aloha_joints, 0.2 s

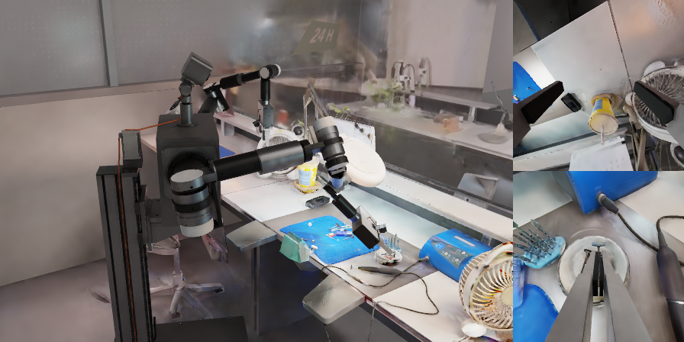R joints 8 100 -35 -69 62 68 111, 721 -134 38, 69 -21 -70, -30 -95 -1, 1. L joints -34 19 10 -112 71 -107 -43, 403 496 259, 1 0 -100, 0 100 0, 82. Torso joints 492. Base. Camera 56 -1516 861, 14 93 -34, 99 -15 0
[-0.602, 0.333, 0.167, -1.955, 1.240, -1.865, -0.748, 1.00, 0.139, 1.740, -0.609, -1.210, 1.083, 1.185, 1.944, 0.01, 0.492, 0.000, 0.000, 0.000]

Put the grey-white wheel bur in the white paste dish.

[-0.602, 0.333, 0.167, -1.955, 1.240, -1.865, -0.748, 0.99, 0.121, 1.748, -0.618, -1.202, 1.074, 1.181, 1.954, 0.00, 0.492, 0.000, 0.000, 0.000]
